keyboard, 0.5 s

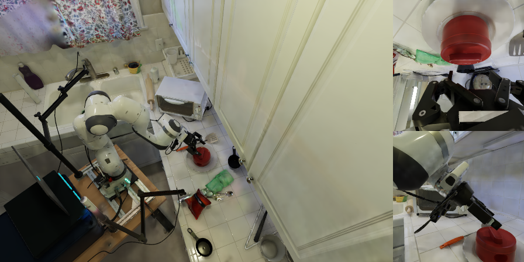R 41 1179 718, 73 64 -26, 31 3 95, 84. Camera 1290, 0 81 59, 100 0 0

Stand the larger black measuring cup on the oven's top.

> d63 f14 w5 k2 e3 j5 x47
